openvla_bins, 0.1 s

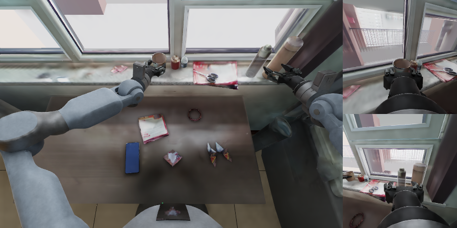R 445 -209 729, -16 -66 73, 98 -16 7, 81. L -63 -270 865, 32 -62 71, 94 32 -15, 68. Camera 906, -1 -43 -91

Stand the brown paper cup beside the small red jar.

128 128 128 128 128 128 197 130 128 128 128 128 128 161
